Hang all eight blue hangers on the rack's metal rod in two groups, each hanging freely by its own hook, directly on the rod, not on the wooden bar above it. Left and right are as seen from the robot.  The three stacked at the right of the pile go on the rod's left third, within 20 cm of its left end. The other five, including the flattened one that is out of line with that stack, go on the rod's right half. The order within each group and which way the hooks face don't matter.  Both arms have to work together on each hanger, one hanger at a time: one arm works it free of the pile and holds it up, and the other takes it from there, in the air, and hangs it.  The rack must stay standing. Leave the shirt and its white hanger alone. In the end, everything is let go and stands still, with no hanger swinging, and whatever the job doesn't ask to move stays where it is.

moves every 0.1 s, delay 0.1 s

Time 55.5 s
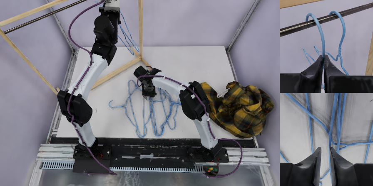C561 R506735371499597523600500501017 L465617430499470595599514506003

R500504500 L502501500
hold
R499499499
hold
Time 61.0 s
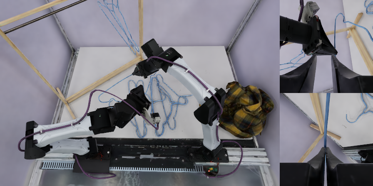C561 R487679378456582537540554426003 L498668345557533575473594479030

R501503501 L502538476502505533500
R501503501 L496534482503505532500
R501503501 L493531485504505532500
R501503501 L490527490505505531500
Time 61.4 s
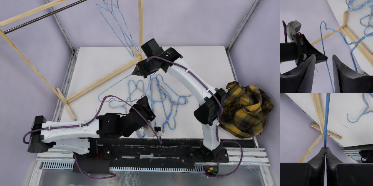C561 R487679378456582537540555427003 L500680338551549571445582483031

R501503501 L488526492505506531500
R501503500 L485525496505506531500
R501503500 L483524498505506531500
R501503500 L483523501505506528500
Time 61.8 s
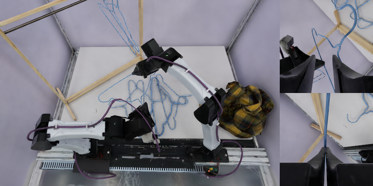C561 R487679378456582537540555427003 L499687335543558569427568488031

R501503500 L484523504504505526500
R501503500 L488522509504504521500
R501503500 L490523512503503517500
R501503500 L491523514503502513500
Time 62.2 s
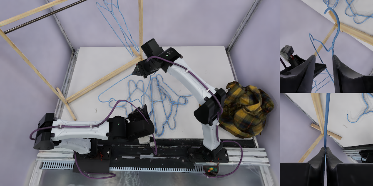C561 R487679378456582537540555427003 L497692336536563569416554494031

R501503500 L494519513502502509500
R501503500 L498515510501502506500
R501503500 L500513508501502505500
R501503500 L500513508500502505500
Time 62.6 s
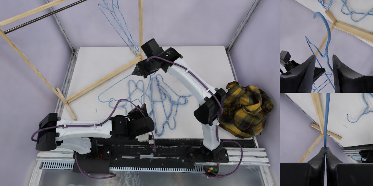C561 R487679378456582537540555427003 L497696340532564570413549495031

R501503500 L499515507500502505500
R501503500 L498515508500501505500
R500503500 L497513505500501504500
R500502500 L496511503500501504500
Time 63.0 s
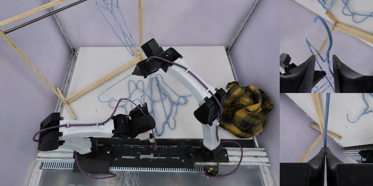C561 R487679378456582537540555427003 L498698341532564570413549495031

L495509502500502504500
L495508502500501505500
L494508502500501505500
L494508501500501505500
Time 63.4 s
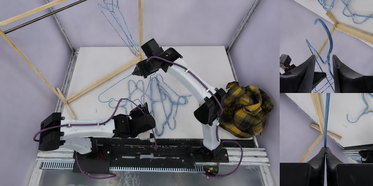C561 R487679378456582537540555427003 L498698342533564570413549496031

L494507501500501504500
L495506500500501503500
L498502500
hold
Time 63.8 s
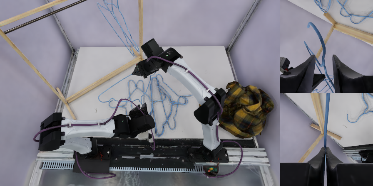C561 R487679378456582537540555427003 L497701342530565569411545496031

L500498500
L500498500
L500498500
L500498500
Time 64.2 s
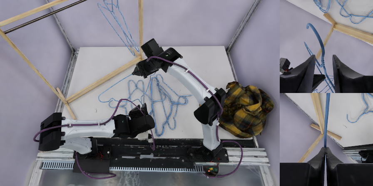C561 R487679378456582537540555427003 L497701342530565569411545497031

L500498500
L500498500
L500498500
L500498500
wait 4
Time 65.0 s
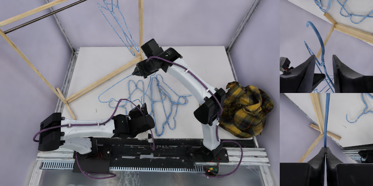C561 R487679378456582536540554426003 L497700342531565569411545497031

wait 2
L500498502500499500492
L501496504500499500492
L501496504500499500483
L502496503500500500489
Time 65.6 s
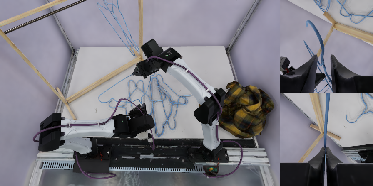C561 R487679378456582536540554426003 L496700343530565570411545496021

L503496502500501500479
L503496501500501500486
L503496501500501500492
L503497501
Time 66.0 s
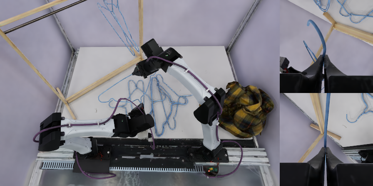C561 R487679378456582536540554426003 L496700343530565570411546496003

R500500500500500500515 L503497501
R500500500500500500515 L502497501
R500501499500500500513 L502498501
hold
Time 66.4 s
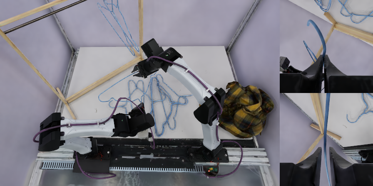C561 R487679378456582536540554426017 L497700343531565569411546496003

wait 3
R502498498
R504494497
R510483492
R517471486
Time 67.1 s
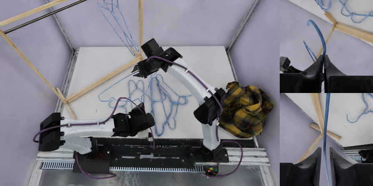C561 R487679378456582536540554426017 L497700343531565569411546497003

R518469487502495498500 L487496506500496493497
R518471488504490497500 L474492512499493486497
R514478490504491498500 L473492511499493485497
R514491492503489495500 L469489510499493480497
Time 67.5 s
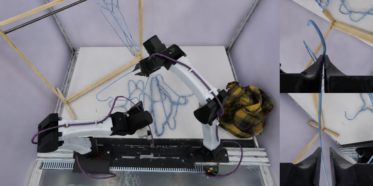C561 R490673376456582536544555429017 L493698346531564571413550493003

R512499494503487494500 L471489509499493478497
R510497495503488495500 L477497507498495482497
R508504499503487494500 L475491508499494480497
R508513502502486493500 L476488508500494477497
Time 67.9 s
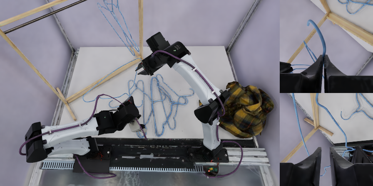C561 R493670375455582535553556437017 L483693350535558573424563486003

R507515502501488493500 L480492507499495480497
R507519504501487493500 L479486507500495478497
R508520505502486493500 L481482507501495476497
R506516504502488494500 L485488505500496480497
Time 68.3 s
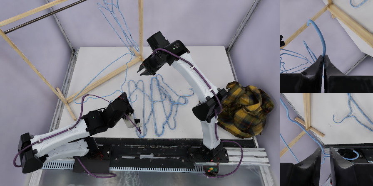C561 R495675376457585531564553445017 L474687354539550577439577481003

R506520505502486493500 L483483505501496478497
R507524507502485493500 L485479506501497476497
R506520506501488494500 L488484506501497479497
R507522507502487493500 L488478506502497476497
